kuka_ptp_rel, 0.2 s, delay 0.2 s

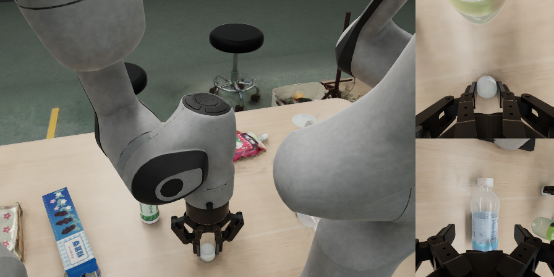R joints -15 -21 -30 -172 14 134 82, 214 -350 102, 0 46 -89, -1 89 46, 85. L joints -38 8 -22 -161 11 168 -107, 165 -78 31, -1 0 -100, -16 -99 0, 28. Camera -247 22 629, 76 -19 -62, -24 -97 0

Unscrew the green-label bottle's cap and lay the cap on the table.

R: PTP_REL {A1 -0.02, A2 0.02, A3 0.06, A4 0.01, A5 0.04, A6 -0.02, A7 -0.02}
R: GRIP(85.0)
L: PTP_REL {A1 -0.04, A2 -0.02, A3 -0.04, A4 -0.01, A5 -0.04, A6 -0.01, A7 -0.05}
L: GRIP(0.0)
